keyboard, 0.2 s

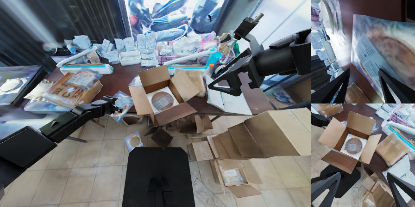R 204 212 218, -42 82 40, 70 1 72, 100. L -275 542 321, 21 70 68, -21 71 -67, 61. Base. Camera 588, 0 87 50, 100 0 0

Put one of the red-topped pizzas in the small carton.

L> f1 s5 k1
